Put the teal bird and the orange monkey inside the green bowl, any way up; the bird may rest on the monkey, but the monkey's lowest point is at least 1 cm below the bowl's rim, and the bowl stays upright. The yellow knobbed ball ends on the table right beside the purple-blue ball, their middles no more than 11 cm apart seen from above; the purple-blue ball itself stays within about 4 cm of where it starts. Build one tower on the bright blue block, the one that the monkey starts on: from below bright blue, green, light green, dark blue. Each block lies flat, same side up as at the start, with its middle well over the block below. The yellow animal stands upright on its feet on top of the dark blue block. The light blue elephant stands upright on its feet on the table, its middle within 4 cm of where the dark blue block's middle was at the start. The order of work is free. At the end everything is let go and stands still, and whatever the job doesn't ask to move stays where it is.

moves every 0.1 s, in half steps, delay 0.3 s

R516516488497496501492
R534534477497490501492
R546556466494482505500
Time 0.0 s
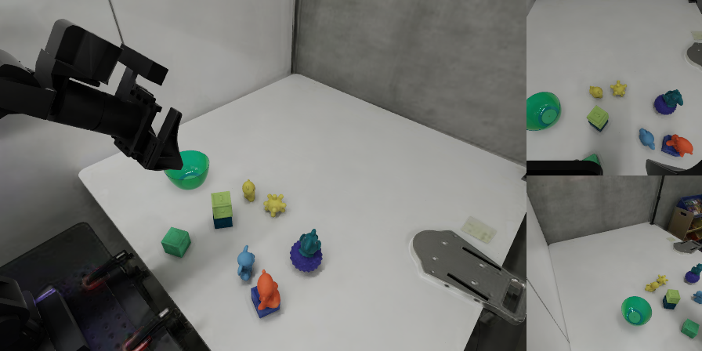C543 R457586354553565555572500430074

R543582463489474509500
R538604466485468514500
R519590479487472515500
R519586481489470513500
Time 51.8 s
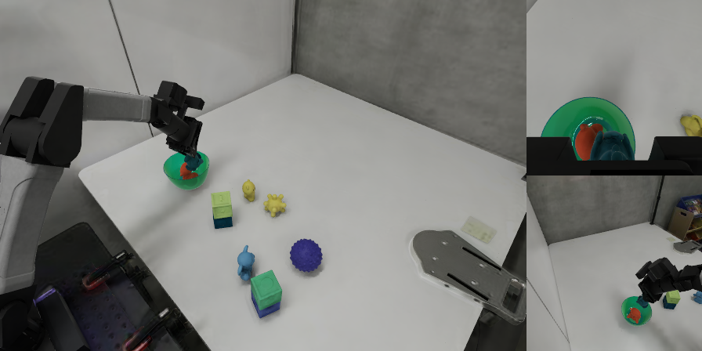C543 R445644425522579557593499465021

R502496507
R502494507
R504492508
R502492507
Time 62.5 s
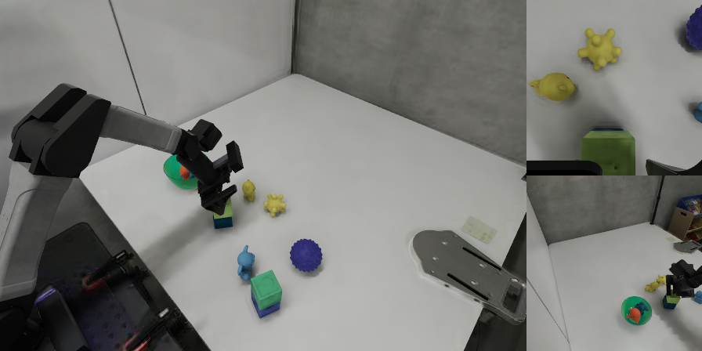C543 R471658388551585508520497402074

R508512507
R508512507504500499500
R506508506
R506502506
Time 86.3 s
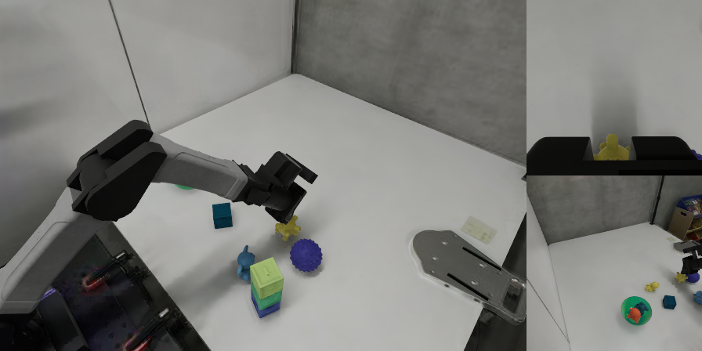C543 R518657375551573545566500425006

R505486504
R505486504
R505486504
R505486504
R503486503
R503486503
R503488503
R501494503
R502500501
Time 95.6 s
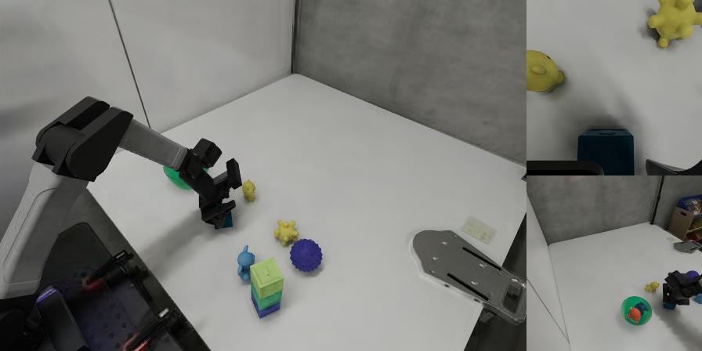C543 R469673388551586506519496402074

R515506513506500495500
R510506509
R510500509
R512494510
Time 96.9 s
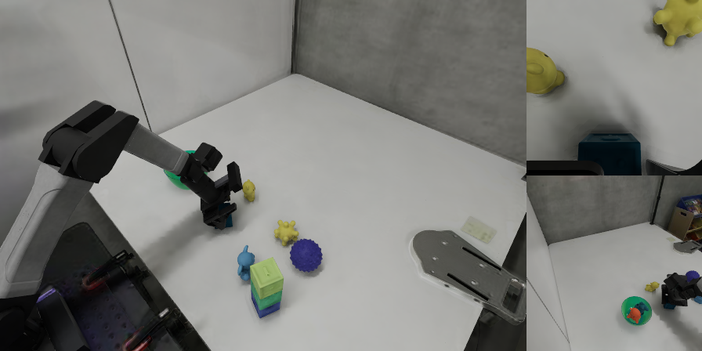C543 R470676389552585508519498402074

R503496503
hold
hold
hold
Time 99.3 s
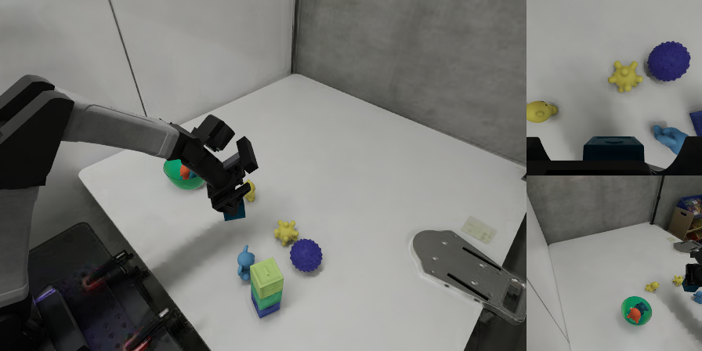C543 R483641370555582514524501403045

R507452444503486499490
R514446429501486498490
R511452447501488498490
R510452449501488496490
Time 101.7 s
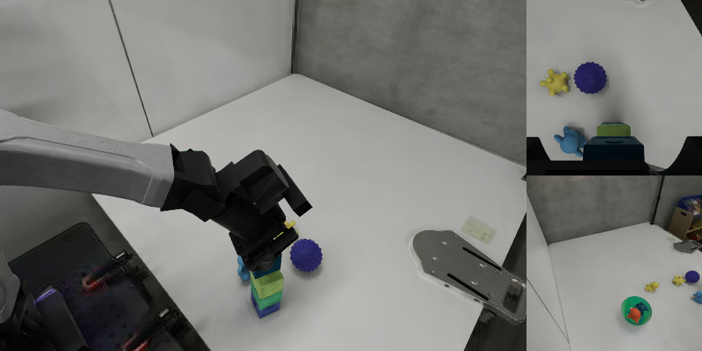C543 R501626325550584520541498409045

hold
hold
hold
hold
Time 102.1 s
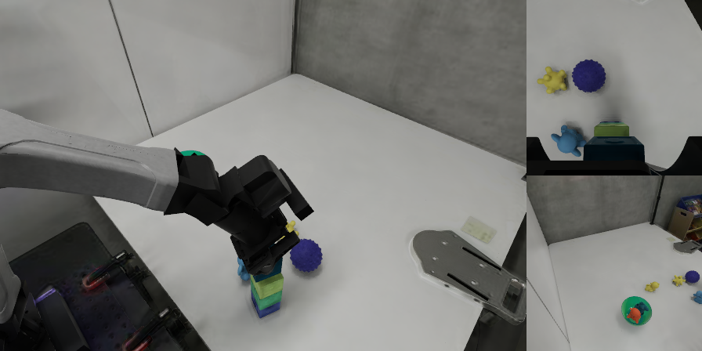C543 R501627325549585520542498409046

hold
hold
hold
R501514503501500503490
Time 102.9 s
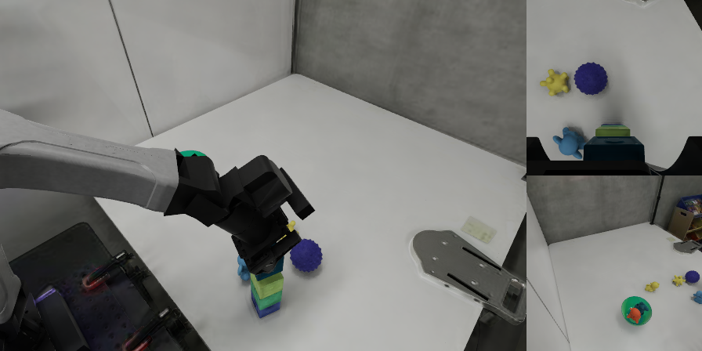C543 R502627326550584523542499409046

R496526501
R494526500
R492530499
R490534499498502506490
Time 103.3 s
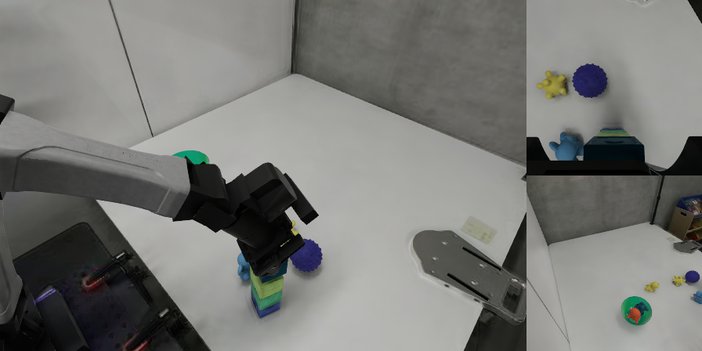C543 R504631326550584523543499410046

R488534498498500506490
R488526498498500506490
R490520499498500506490
R490516499
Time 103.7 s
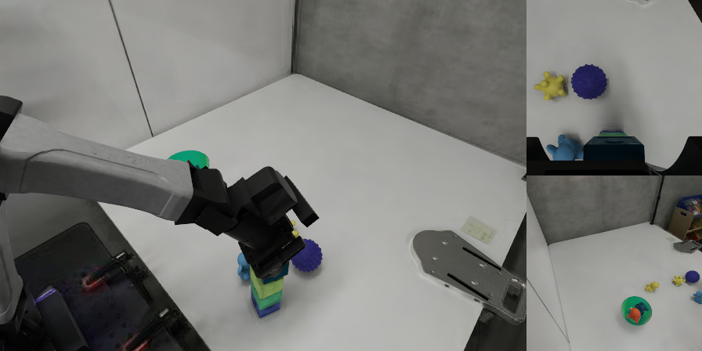C543 R505633326550583523543499410046

R492514499
R492514499
R492514499
R492512499
R492508499
R494504500
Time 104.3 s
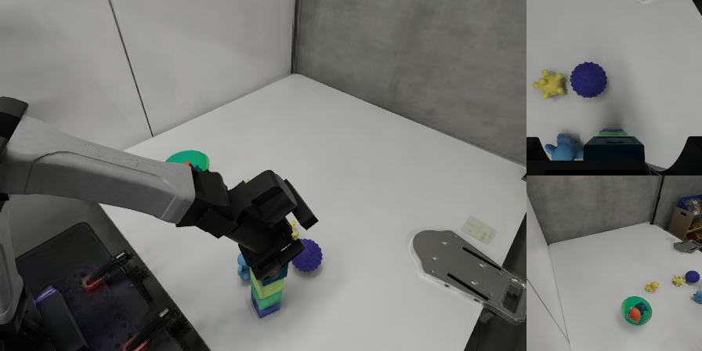C543 R504634326549584523543499410046

R496502501
hold
hold
R498502499499502502529
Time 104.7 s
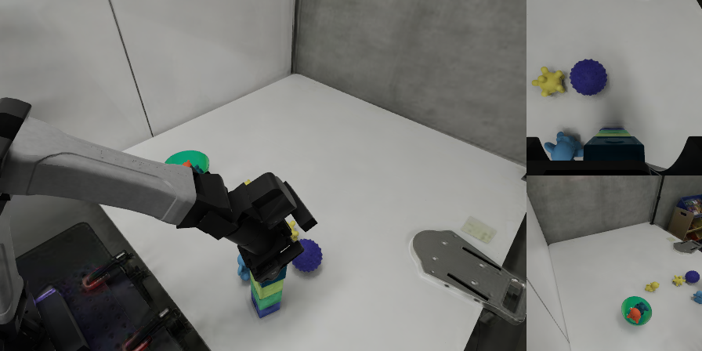C543 R503635326549584522543499410046

R498500499500502500529
R500500500500502500527
R500500500500502500506
hold
hold
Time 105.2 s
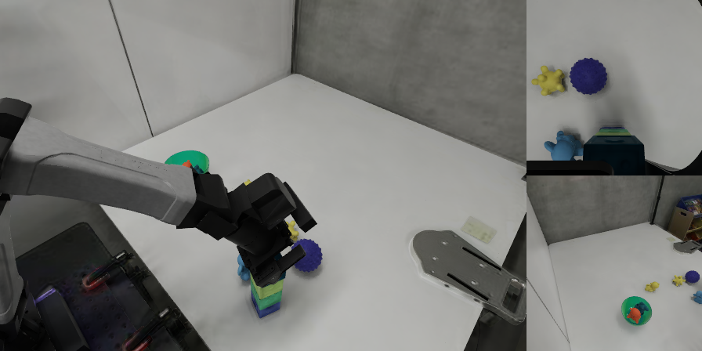C543 R503636326548585522543500410075

hold
R510450501503500490500
R518404504506500481500
R514362502507500477500
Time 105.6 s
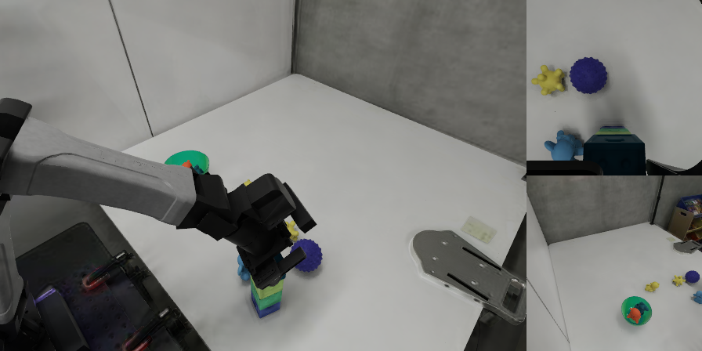C543 R503636326548585522542500409074

R516322501507498471500
R523346505507498471500
R512364510504484480500
R484384510495470494500
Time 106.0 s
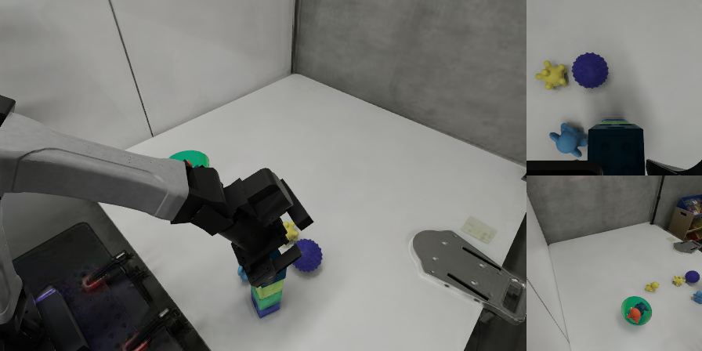C543 R500627325547585522542500409074

R476414530493458502500
R485434554494452498500
R488470578494450500500
R484508589492450504500
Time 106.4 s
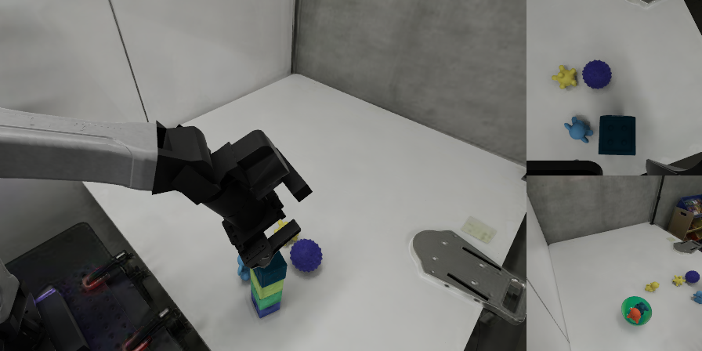C543 R497613325543587524549500413074

R490520570494460505500
R491524562494462505500
R496520566494460500500
R500508559497464497500
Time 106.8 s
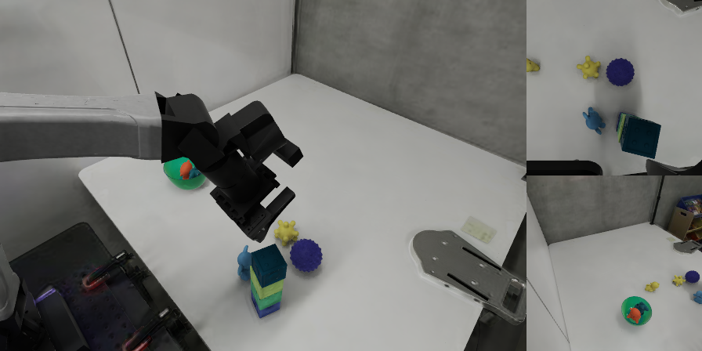C543 R492614336533590528567499426074

R497522562496460499500
R500532561494458500500
R505526552494464498500
R501536551494460500500
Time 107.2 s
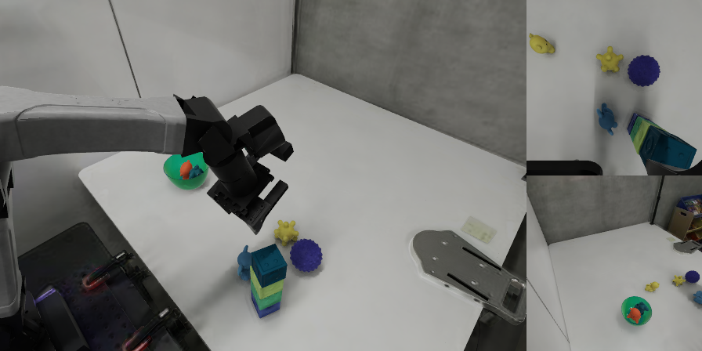C543 R490619343524593529578499437074

R504542547494456498500
R510532543495462496500
R509544537494460498500
R515550532493456496500
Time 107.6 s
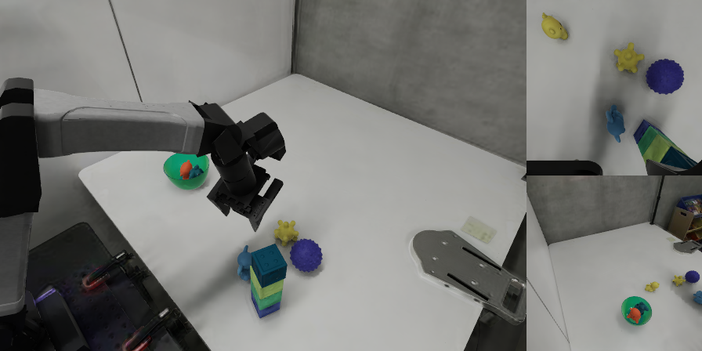C543 R489628349516595527587499451074

R517538526495462494500
R512544510495464496500
R511540499494466498500
R505544491492468499500
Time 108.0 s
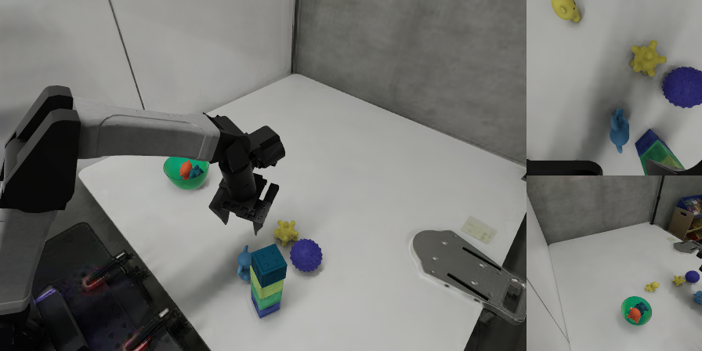C543 R488639351508597523594501467074

R498546487491472501500
R500540481491476501500
R504532480494478500500
R508526482496480499500
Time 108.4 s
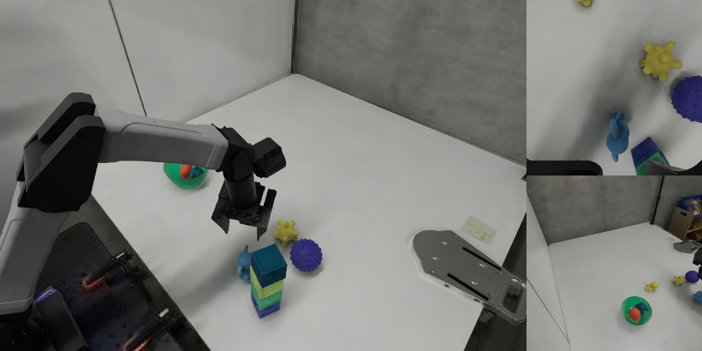C543 R488645350504598521598501479074

R508522482496484499500
R510520480496486499500
R510520480496488499500
R510520480496488499500
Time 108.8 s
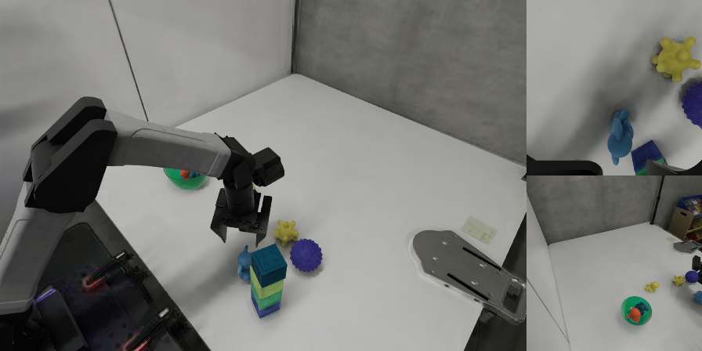C543 R487649348501598519599501488074

R509520480496488499500
R509516484496490499500
R508512488496492499500
R507508492496494499500
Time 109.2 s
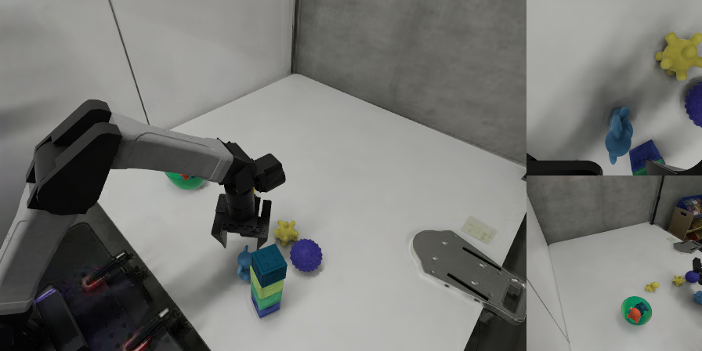C543 R487651346500598518600502492074

R509506492
R509504492
R509504492
R508500494
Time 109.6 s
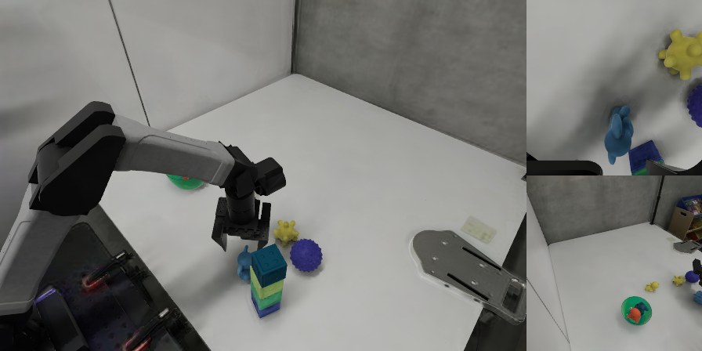C543 R487652345499598518600502493074

R508498496
R506498500
R504498501
R504498501
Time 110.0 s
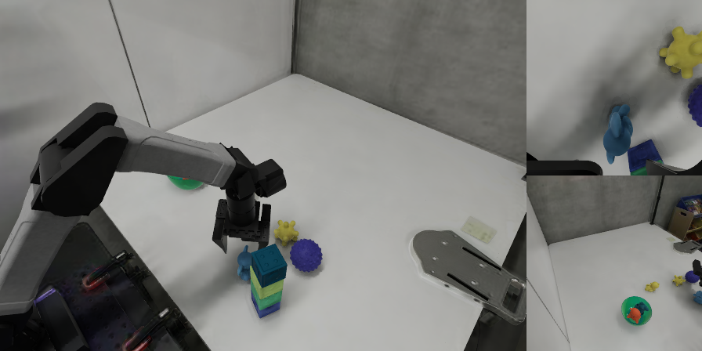C543 R488653344499599516600502495074

R504496501
R503496503
R503496503
R503496503
R503496503
R501498503
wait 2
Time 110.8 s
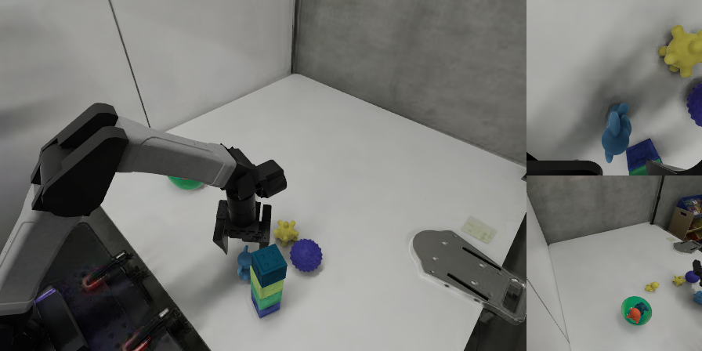C543 R488653344499599516600501495074

hold
R498518499
R494534498499502502500
R491546495
R482552492496502507500
R480548491495502509500
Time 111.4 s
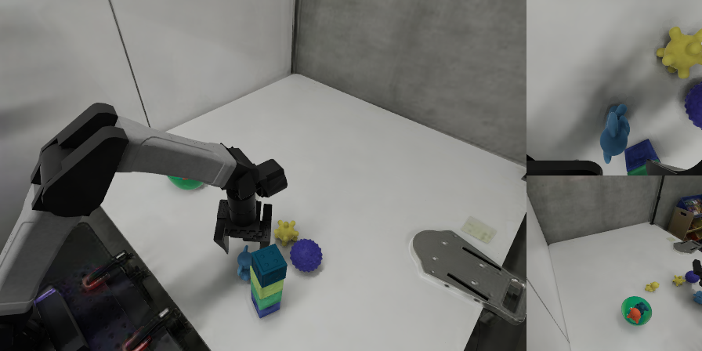C543 R490653345501598517600499495074

R480542491496504507500
R483536495496504505500
R483532495
R485530495499504504500
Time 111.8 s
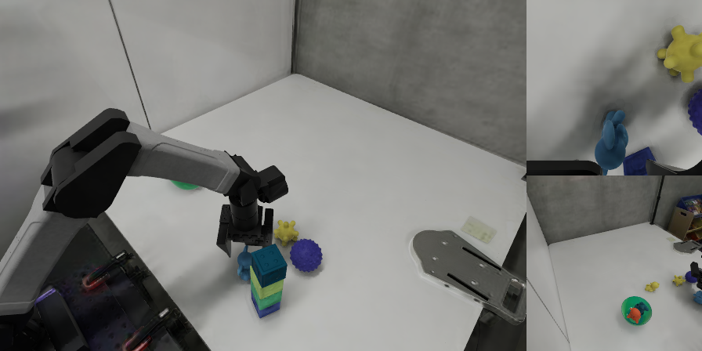C543 R489659345500599517600501495074

R488528498499502502500
R488526498
R484522497
R482520496
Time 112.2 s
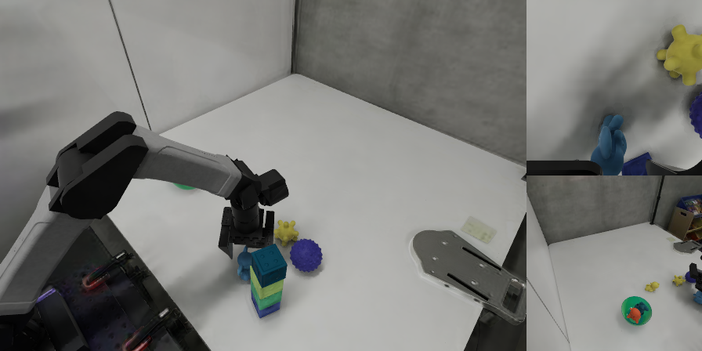C543 R491661346502598518600499495074

R484516497
R484514497
R484514497
R485514495
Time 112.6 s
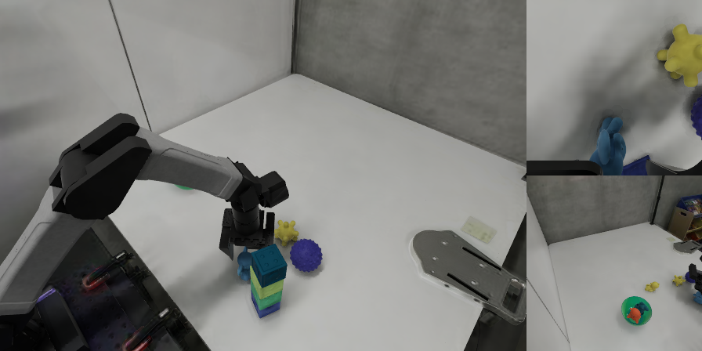C543 R491662346501598517600499495074

R487510494
R492506498
R496502499
hold
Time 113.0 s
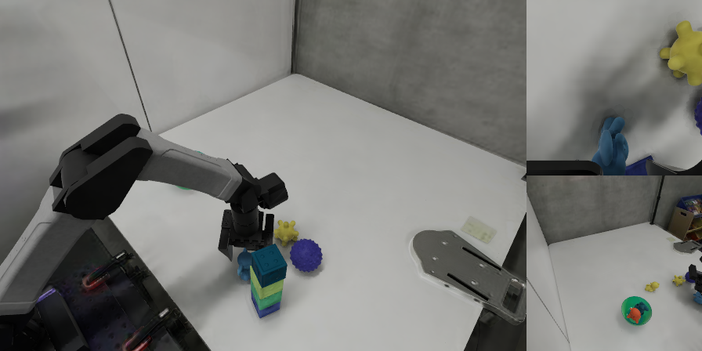C543 R489664345500599517600501494074

hold
hold
hold
R499500502501500498460
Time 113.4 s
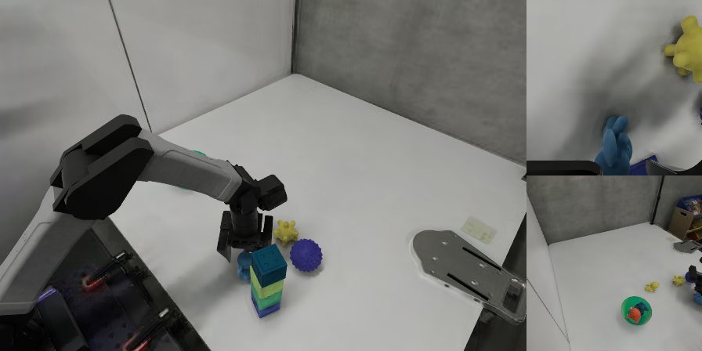C543 R489664345500599517600501494074

R499500502501500498460
R500498500500500500460
R501494503500500500462
R501494503501500498470
R503494503501500498471
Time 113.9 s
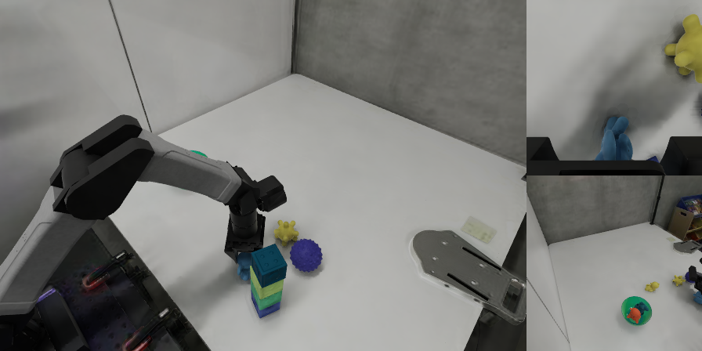C543 R489665345500599517600501493030

R503494503501500498471
R503494503
R515452513505500491490
R526410523509498484490
R518386535509500484490
R515370551512502483490
R502396574511506487490
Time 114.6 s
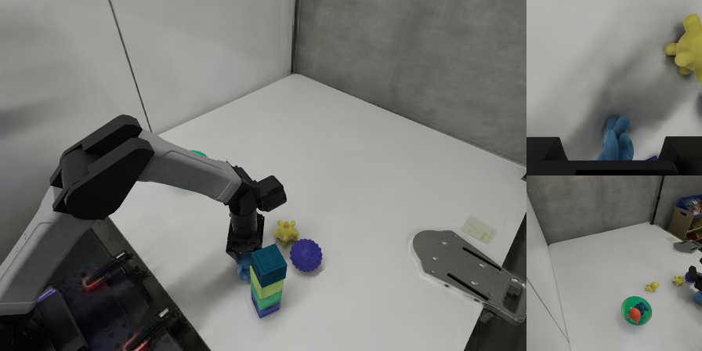C543 R488663344499599516600502493029

R486430584509508490490
R473456584506510495490
R466476580503512499490
R472488581503514499490
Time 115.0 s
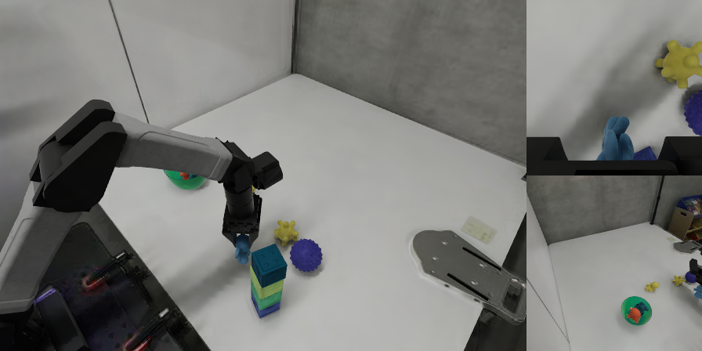C543 R486651353503598518600499493029

R472504575499516502490
R466516573499516504490
R464516575499516504490
R467508578499514502490
